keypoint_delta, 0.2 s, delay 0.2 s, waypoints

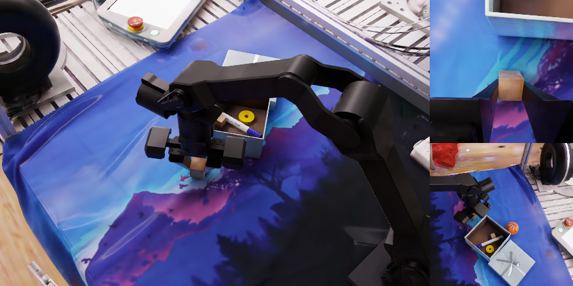R -27 684 453, 1 100 5, 99 0 -16, 26. Camera 711, 1 80 60, 100 -1 0

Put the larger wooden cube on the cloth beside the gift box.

R500504500506500499494500501
